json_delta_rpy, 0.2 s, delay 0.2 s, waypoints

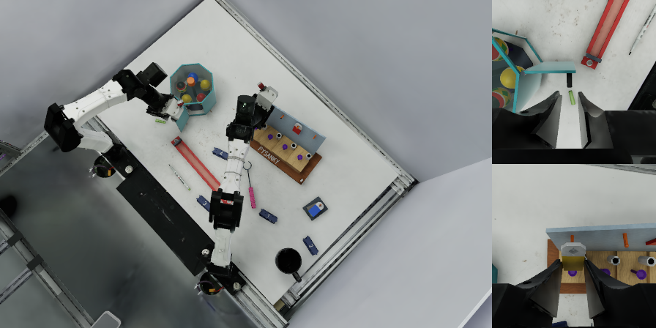R 502 -6 150, 76 10 -64, 13 -99 0, 29. L 248 229 149, 17 -53 -83, -94 -34 3, 25. Camera 116 -321 1487, 15 16 -98, 72 -70 0

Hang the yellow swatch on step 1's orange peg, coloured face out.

{"right": {"position": {"x": 0.5, "y": 1.8, "z": -14.6}, "rotation": {"roll": -0.7, "pitch": 0.9, "yaw": 0.1}, "grip": 0.00}, "left": {"position": {"x": -0.5, "y": -0.1, "z": 0.0}, "rotation": {"roll": 0.5, "pitch": -0.2, "yaw": 0.0}, "grip": 0.29}}
